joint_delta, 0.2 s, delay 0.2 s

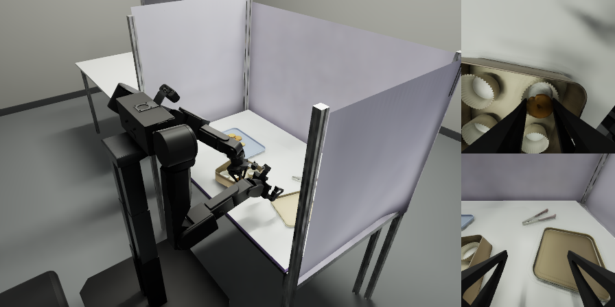R joints 4 5 -1 -105 -5 -1 31, 446 -225 106, 94 0 -35, 0 -100 0, 99. L joints 52 -14 -85 83 55 6 -69, 401 -43 40, 8 -19 -98, -91 -42 1, 40. Camera -396 -1059 1075, 49 67 -56, 81 -59 0

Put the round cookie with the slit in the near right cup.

R499502498500497501502500 L505504498496501497500505
